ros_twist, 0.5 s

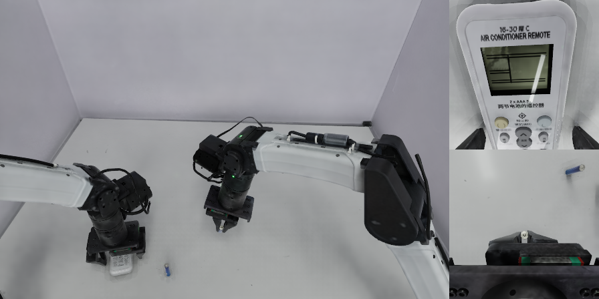R 241 4 81, -7 20 -98, 20 96 18, 9. L 194 238 18, -1 1 -100, 21 -98 -1, 76. Camera -165 1 671, 76 0 -66, 1 -100 2

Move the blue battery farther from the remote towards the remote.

right_twist: {linear: {x: -0.017, y: 0.015, z: -0.053}, angular: {x: -0.08, y: 0.48, z: -0.36}}
right_gripper: {position: 0.003}
left_twist: {linear: {x: 0.000, y: 0.000, z: 0.000}, angular: {x: 0.00, y: 0.00, z: 0.00}}
left_gripper: {position: 0.076}
